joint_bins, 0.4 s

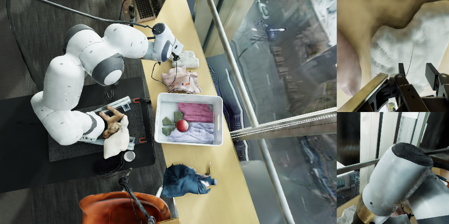R joints 32 44 2 -103 -34 165 68, 589 411 70, 35 10 -93, 4 99 12, 36. Camera 439 -178 1075, 3 20 -98, 99 -14 0

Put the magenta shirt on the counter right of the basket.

128 128 128 128 128 128 128 102
